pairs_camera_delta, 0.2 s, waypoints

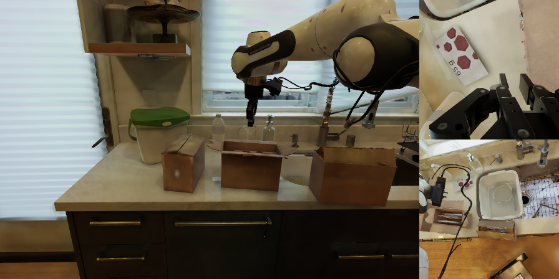R 173 -71 950, 2 86 51, -32 49 -81, 23. Camera 434, 0 -95 -30

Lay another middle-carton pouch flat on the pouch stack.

position x=+15 y=-16 z=-34 rotation rx=-4.0 ry=+28.6 rz=+10.9 grip=+1
